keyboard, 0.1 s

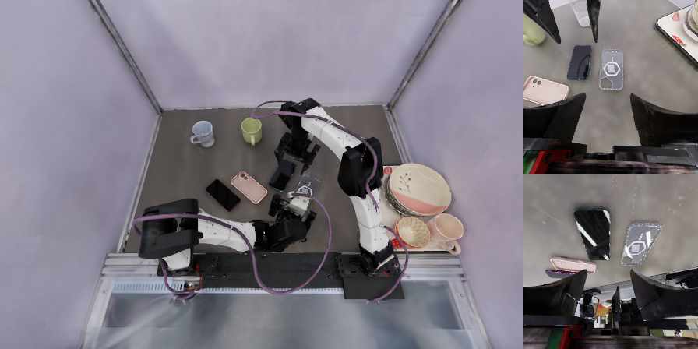R 83 754 452, -1 100 -5, 88 -1 -48, 88. L 84 764 287, 42 37 83, 88 5 -47, 89. Camera 857, -3 87 48, 100 4 0

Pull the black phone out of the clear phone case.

R> x1
